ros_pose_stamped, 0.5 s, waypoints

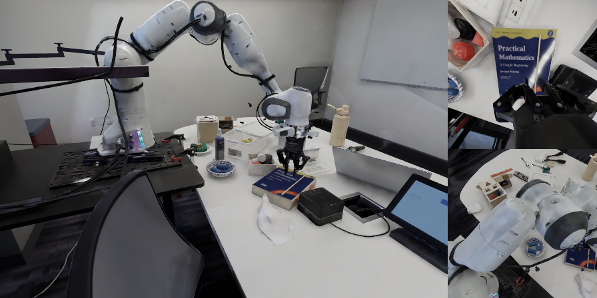R 567 -315 103, 0 1 -100, 42 -91 -1, 35. Camera -42 -1002 580, 37 84 -39, 92 -40 0
pose: {position: {x: 0.5667, y: -0.3145, z: 0.1028}, orientation: {x: -0.976, y: -0.216, z: -0.002, w: 0.003}}
gripper: {position: 0.0346}

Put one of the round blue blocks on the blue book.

pose: {position: {x: 0.4482, y: -0.1393, z: 0.1015}, orientation: {x: -0.927, y: -0.368, z: -0.074, w: 0.021}}
gripper: {position: 0.0702}
